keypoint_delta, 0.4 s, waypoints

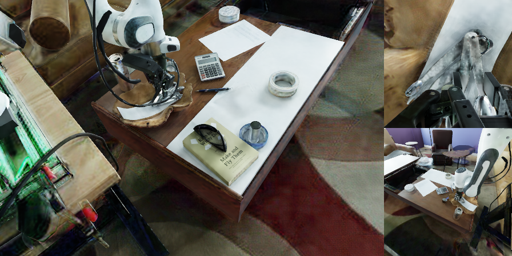R -186 669 705, -4 98 -17, -82 7 57, 31. Camera 716, -8 79 61, 99 10 0

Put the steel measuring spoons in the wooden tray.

R501501507473503523523498487
